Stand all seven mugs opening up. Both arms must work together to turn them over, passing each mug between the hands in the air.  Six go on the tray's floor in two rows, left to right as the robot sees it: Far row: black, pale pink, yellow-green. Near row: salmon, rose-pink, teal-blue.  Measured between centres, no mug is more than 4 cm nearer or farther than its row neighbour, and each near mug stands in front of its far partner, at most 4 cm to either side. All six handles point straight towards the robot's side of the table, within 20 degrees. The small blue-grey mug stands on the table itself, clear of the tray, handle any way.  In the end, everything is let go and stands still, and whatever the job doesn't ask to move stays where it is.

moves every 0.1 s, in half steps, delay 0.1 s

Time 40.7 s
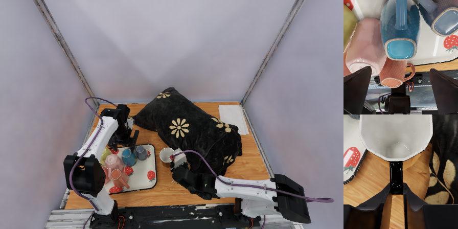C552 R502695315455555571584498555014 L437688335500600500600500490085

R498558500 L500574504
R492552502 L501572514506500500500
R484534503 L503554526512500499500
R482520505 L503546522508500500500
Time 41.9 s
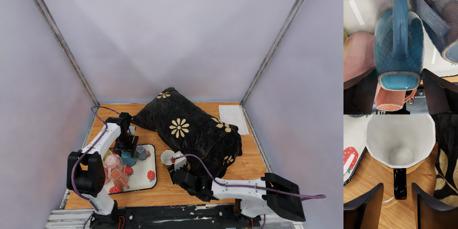C552 R501702316454552572584501554040 L438701334501600499600499491063

R515508483496498494515 L500512506
R522494471496498496515 L500512506
R532472456498498496511 L500512506
R541452448498500500500 L500512506
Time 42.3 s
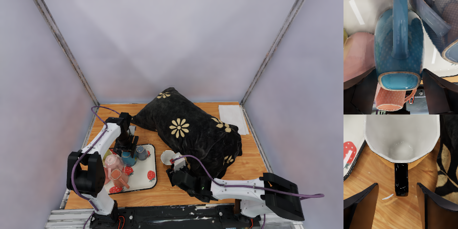C552 R502703313453554570583500556054 L438701334501600499600499491063

R540430460495498514500 L500480506
R537420474491498524500 L500450506
R529414490486496533500 L500402506506500500490
R518414493482490537500 L500356508512500501490
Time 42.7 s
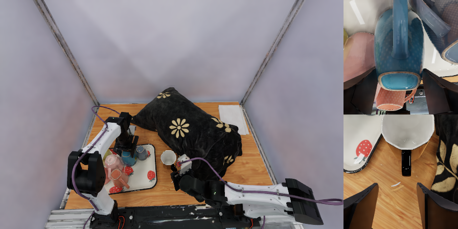C552 R505687307444547568581514557054 L437698336500600500600500491063

R510418503480486539525 L504322500528500498490
R502446500483486525525 L505356488524500497490
R494440502482484529518 L507352474530500496490
R485428511484482535500 L512372471532508502490
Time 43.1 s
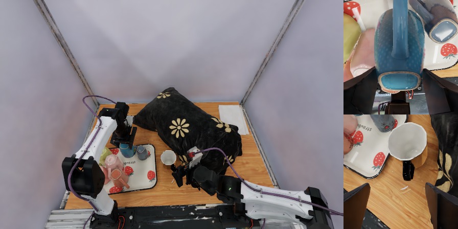C552 R507680310436544563577530557079 L438681338501599511600500490063

R484408529483480545500 L519380481540518506490
R482392539485480551500 L525400483543528514490
R472384539487476555500 L525414487543532516490
R469402518491476546500 L512432495535526514490
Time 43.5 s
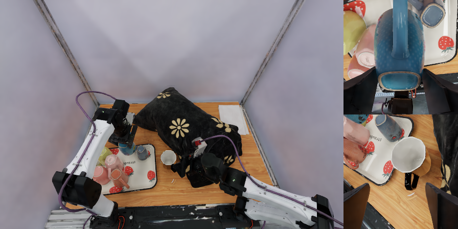C552 R508672318429538560570547554079 L442671336498597524598506480063

R465404518491474546500 L508444500535526516490
R467404522491474548500 L508448502537528520490
R475414523494480542500 L510454503533524516490
R476402529495480546500 L516444505539528516490
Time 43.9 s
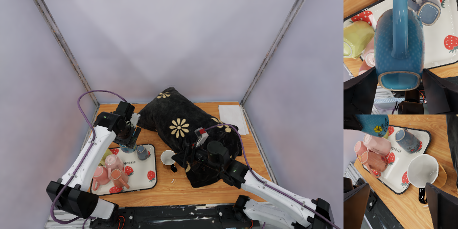C552 R505664324421529554558562552079 L444669335495594533593517468063

R474392527497478550500 L514440509543528516490
R479402523500480542500 L510444509539524514490
R482396531500482544500 L516442509541526514490
R480390527499478548500 L515438513543528516490
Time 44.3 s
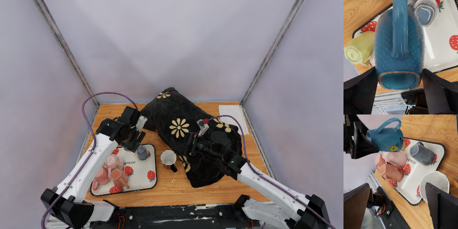C552 R503656330415518549545574550079 L447666334493590543587526458063

R485400523500480542500 L511444513539522514490
R489422511463488552500 L517438513543526514490
R492440492424490562500 L517434515547528515490
R495450486390494572500 L521430513551534519490
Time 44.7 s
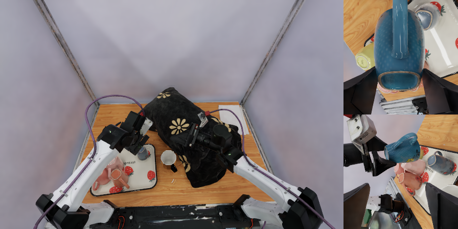C552 R501647334411507545526589538079 L450665334493584554577539450063

R501466490370496577500 L525424513553536519490
R503482490399494557500 L525420517557536519490
R502484492436494539500 L523418521557534519490
R504478494471494522500 L525418521557534517490
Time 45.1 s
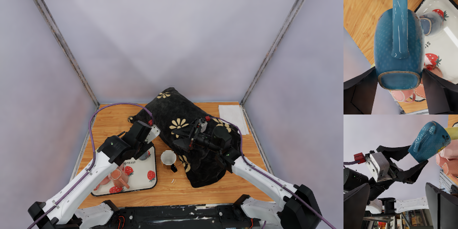C552 R500646334411505544499599487079 L455662332497574567560555441063

R504480494489494513500 L525414521557534515490
R504488494498494508500 L527412520557534515490
R504490494502496504500 L529408518557534515490
R504494494 L529406518559534513490
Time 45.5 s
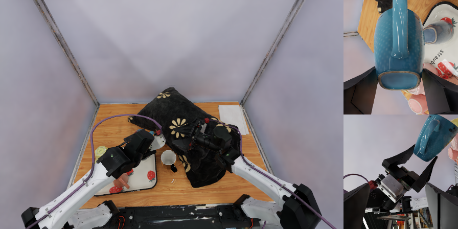C552 R500643334410502543493598481079 L460660332504563577540570441063

R502498494 L531404518559534511490
R502500496 L529402516557534511490
L531398514558536509490
L533396512558536509490
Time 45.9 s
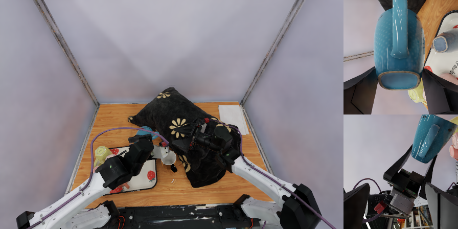C552 R500643333409502542493598481079 L464657333515551585519583447063

L534396510558536507490
L536396508556536505490
L536398506552534501490
L536400504546532499490
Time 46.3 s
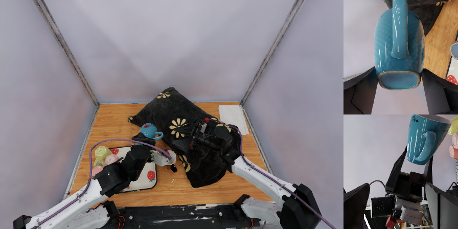C552 R500643333409502542493598481079 L467654334524540589500591459063

L530406502538524492490
L528408500535522490490
L526412497535522488490
L526414495535524490490
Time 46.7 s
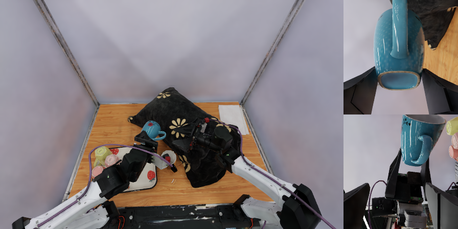C552 R500643333409502542494598482079 L470651334531534589490594467063

L526412493537526490490
L522412495533520486490
L516414495527514481490
L510416497523510477490
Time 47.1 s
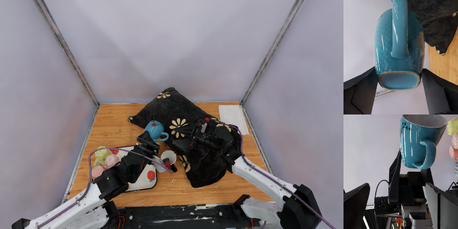C552 R500643333409501542493598482079 L473651334537531587483595474063

L506418496521508477490
L506418496521506477490
L504418496521504477490
L502422496521504477490
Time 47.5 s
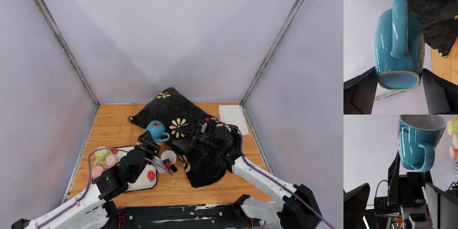C552 R500643333409501542493598482079 L473648333540528587484596477063

L502434500517502479490
L504450502513502485490
L506468502507500490490
L504482502
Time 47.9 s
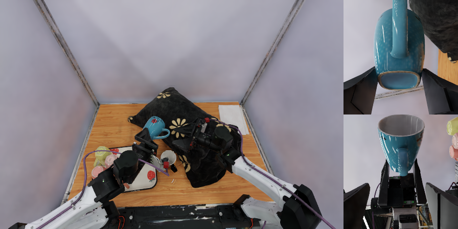C552 R500643333409501542493598482079 L473641333542519589491598483063

L502494502
L502506502
L502512502
L502510502
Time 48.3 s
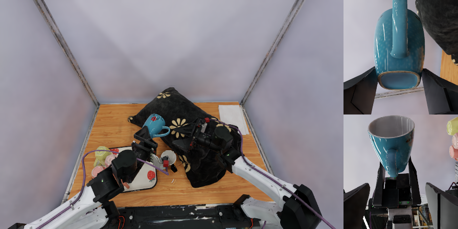C552 R500643333409501542493598482079 L474639333543517589492598484063

L500508500
L498506500
L498504500
L498504500
L498504498
L498504498
L498504500
L498504500
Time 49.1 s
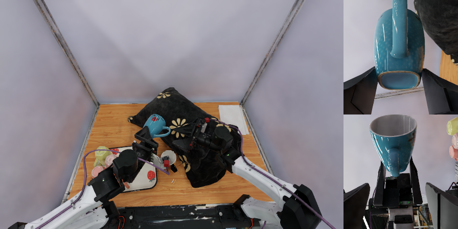C552 R500643333409501542493598482079 L474640334542518589492598484063

hold
hold
hold
hold
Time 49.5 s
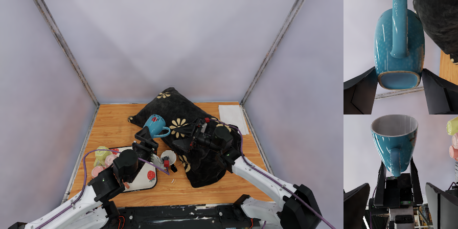C552 R500643333409502542494598482079 L474640334542519589491598483063

hold
R477492509502500498500
R455486516502502496500
R443484523
R438482527
R455488524504502498460
R465492522504504500460
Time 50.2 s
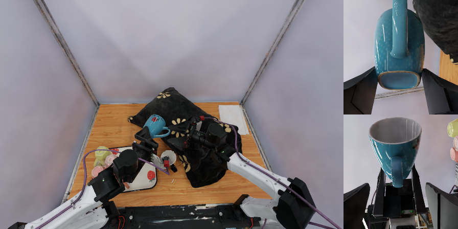C552 R493643336410504542495598482068 L474640334542519589491598483063

R473490517504502500472
R475486513
R481482509506500502460
R484482505506500502460
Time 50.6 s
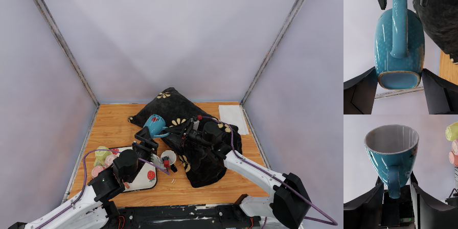C552 R491643337410505544496598482020 L474641334542519589491598483063

R486484503506500502475
R486486503504500502487
R486486503504500502487
R488486503504500502487
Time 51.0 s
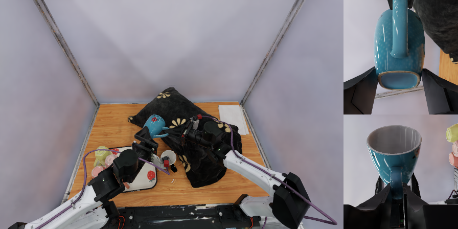C552 R491643338410504544496598483014 L473641334541519589491598483063

R490486501 L504498498500504500523
R496486500 L506498498500504500523
R498488500 L508498496500506500522
R502482500504500504490 L506508496
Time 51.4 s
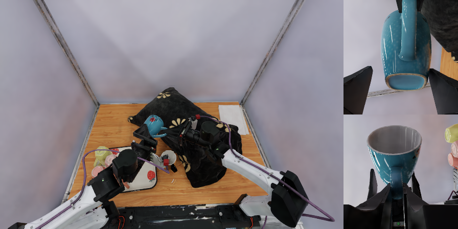C552 R489644338410506544497598482014 L473639334540517590493598484084

R502480498504498506490 L506510496
R502482498504498504490 L504510498
R502484498504498504490 L502512498
R502484500504500504490 L487506473
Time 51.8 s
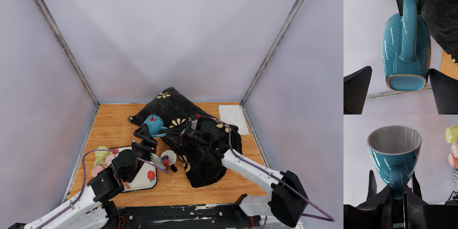C552 R489643338410505544497598482014 L474639334543517589493599484084

R504486500 L473500446
R504488500 L473502450
R502488500 L461508444496494506500
R502490498 L453518445493488510500
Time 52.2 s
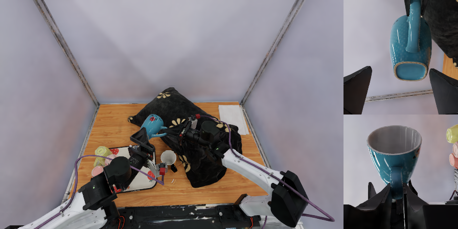C552 R489643338410505544497598482014 L471633325548511587497599489085

R502490498541498484490 L462526458470482470500
R502490498578498466490 L471530478448474429500
R502492498609496450490 L472528502432464394500
R502500496624498439490 L481534509423462376500
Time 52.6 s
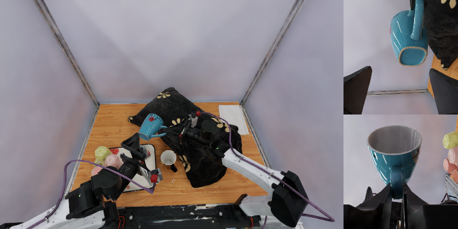C552 R489640338410501544506599508014 L469631319548511587524594475085

R504512496630498433490 L490542507417466367500
R506518494632500429490 L498542502416470359500
R506516492634500427490 L506538498416474355500
R508508492636502427490 L512536495416476353500
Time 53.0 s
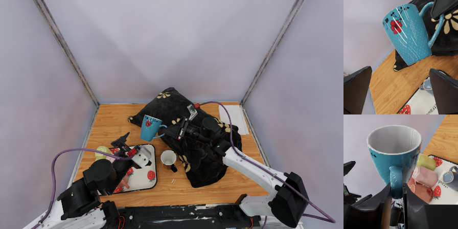C552 R488642338409502542533565569014 L465632321541511590583537458085

R510502497638502429490 L515534491418478351500
R512500501640504430490 L515528489418478349500
R514502505640504430490 L517524487420478347500
R516502507640504430490 L519530489418480347500
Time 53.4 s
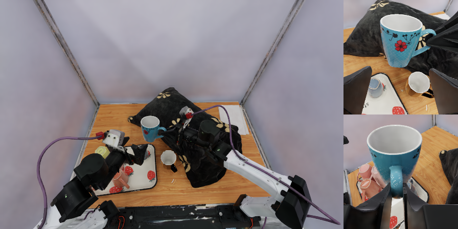C552 R488642337409502541541507591014 L464631321539510591588468466085

R518502507640504430490 L522528497428482386500
R518506507640506430490 L522526509438482426500
R518514505603506446490 L521512521444478457500
R516518503566506462490 L516496529447472473500
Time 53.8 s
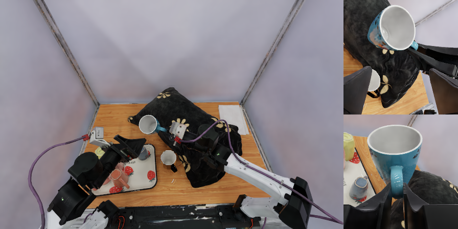C552 R488641338409502542533442575014 L466629321539515591562423486085

R514514505535504478490 L506490534447466479500
R514510501521504487490 L494494536447460485500
R510512497511502491490 L488504535445456489500
R510512497506502494490 L488510531444458491500
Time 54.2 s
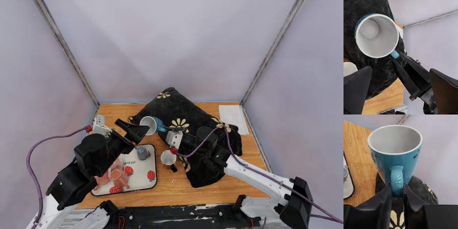C552 R489641339410503543529430566014 L470619326532528591551414508085

R508512494 L488520531442458493475
R506510496 L486528531442458495475
R502506496 L486540531444458497482
L486550529446460499500
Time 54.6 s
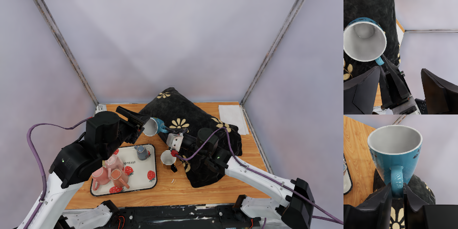C552 R490642338410504544528428564014 L474615334523545586540415533060

L481550519454466501500
L477548513462470504500
L475550511468474506500
L477548511470476506500
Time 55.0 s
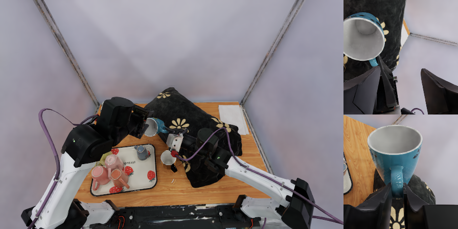C552 R490642338410504544528428564014 L475616337518557580532419550060

L479544513472476506500
L483542515474478507500
L483544513474480507500
L480542507477484509500
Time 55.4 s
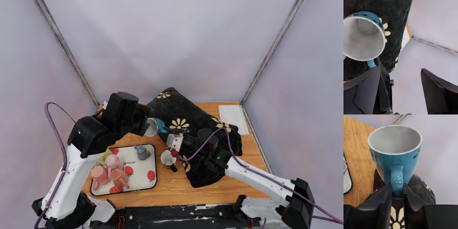C552 R490642338410504544528428564014 L476617339514562577526423558060

L478540501481488511500
L478538497485490511500
L480534497487492511500
L480532497487492511500
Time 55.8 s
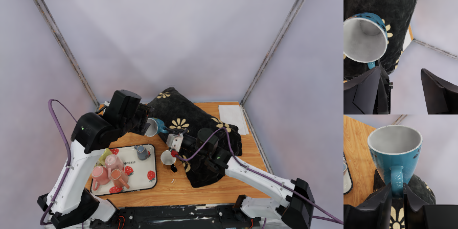C552 R490642338410504544528429564014 L476618340513564575525424561060

L480532497487492511500
L482528499489494511500
L486520503493494510500
L490512503498496506500
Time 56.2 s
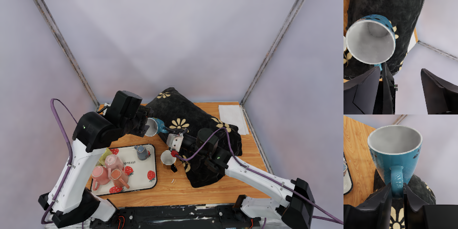C552 R490642338410504544528429564014 L474622339509569572526429565060

L492502504
L496498502
hold
hold
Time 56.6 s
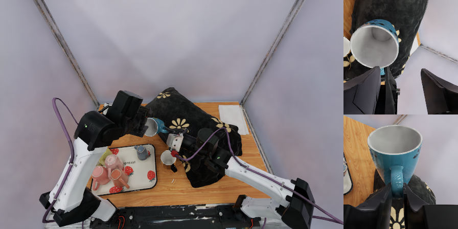C552 R490642338410504544528429564014 L473622340507569572526429566060

hold
hold
L505522518
L508546536
L510544537
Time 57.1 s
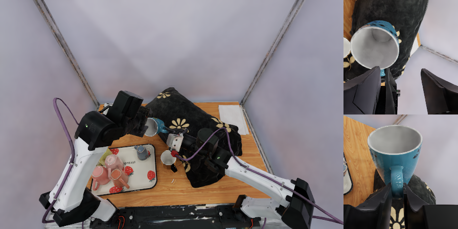C552 R490642338410504544528429564014 L473626341505571571526431567060

L520532541504502496500
L530520544508506494500
L530524540508506494470
L528528538504506496470
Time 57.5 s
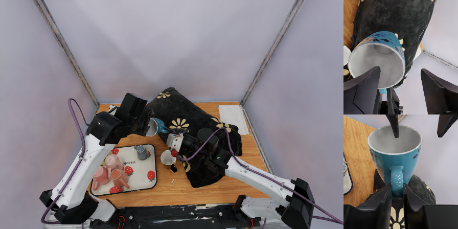C552 R490642338410504544528429564014 L474633347503571571526431568051

L525514527504506496479
L521504521506506494500
L517506515502506496470
L513510511500506498470
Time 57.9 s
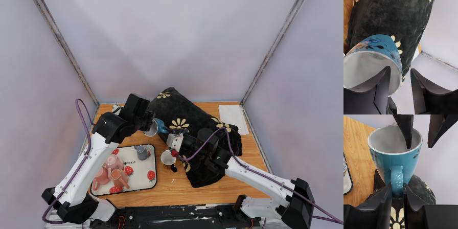C552 R490642338410504544528429564014 L476635350504569572524429566012

L512506507500506498482
L512506507500506498500
L512506507500506498500
L512506507500506498500
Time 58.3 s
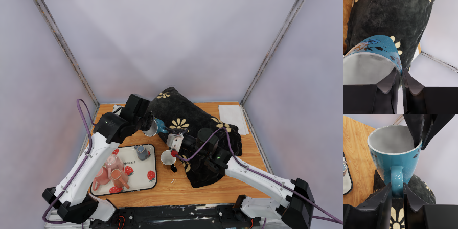C552 R490642338410504544528429564014 L476635350504569572525429566006

R500498500500500500527 L512504505500506498496
R498496500500500500527 L510502503
R498496500500500500524 L508500502
R498516500496500494500 L506492504
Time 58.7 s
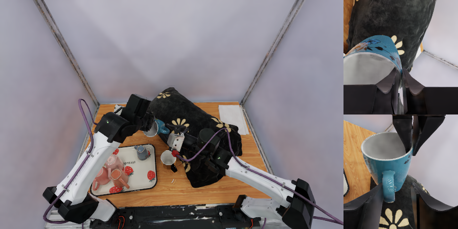C552 R490639338410500544531428562040 L477636350506570571526430566006

R496522502494500494500 L504492502
R496520502494500494500 L504492502
R496520502494500494500 L502492502
R521520489494500494540 L502492502
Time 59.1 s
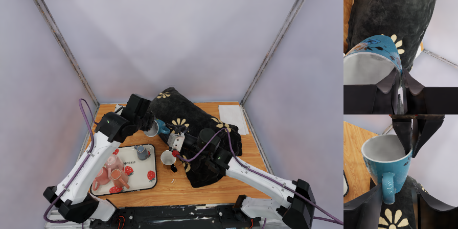C552 R490639338410500544531428562040 L477637350506570571527430567006

R547518479494500494540 L502492502
R570518466494500494528 L499498490500508504495
R582524458494498494500 L497506480497516510496
R561534475494498492500 L494518464493528518496
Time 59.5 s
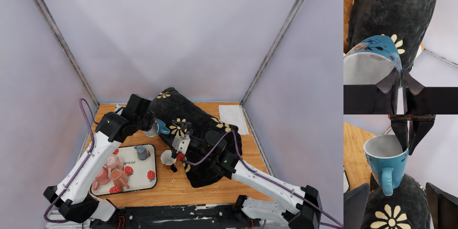C552 R498635333410497544532427561080 L477637350507570571529431566006

R531550492491498487500 L491530449489534525496
R506562502450496503500 L485536437484540529496
R498568506413496521500 L480534427482544531496
R500562508382496538500 L476532421482546533495
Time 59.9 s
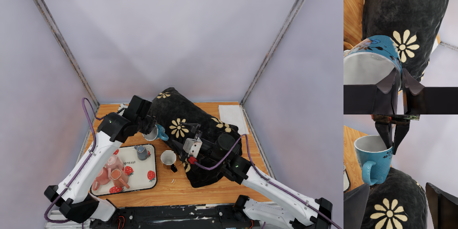C552 R502636332410497544537441572080 L478643345510576564550440563006

R498550506365496549500 L475534416482546533496
R496536502359496556500 L475538414482546535496
R494530496356494560500 L475542414480548535496
R492528494354494562500 L477542415480548535496
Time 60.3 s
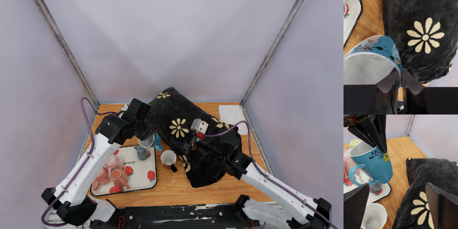C552 R503638333411499545545495589080 L475647338510581558567452556006

R492526494354494564500 L479542413478550535495
R492520494354494564500 L477542413478548537496
R494514496356496566500 L475540410478548537496
R496516498356496566500 L471542410478548537495
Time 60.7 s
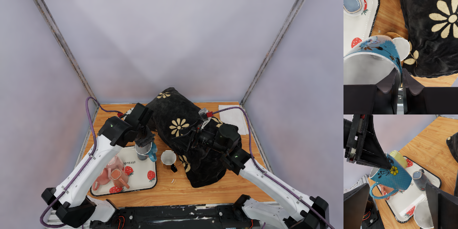C552 R502639332411501545535563569080 L475653330510587549584467542006

R496520498356496566500 L469542410478548537496
R498528500354496566500 L467542412478548539496
R498528502354496564500 L465540414478548539496
R495534512391496548500 L464546420478546539496
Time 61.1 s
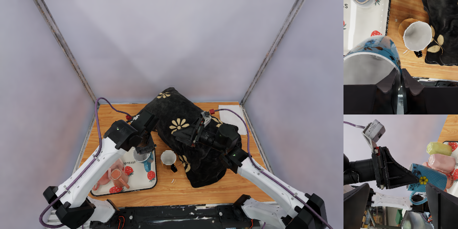C552 R501638331410501544507599514080 L475659322507591540595482524006

R493538520428496532500 L460550426478544541496
R495538520461496518500 L459566436482532533496
R499534516477498509500 L459578448489520525496
R503526510488498503500 L460588458493510518496
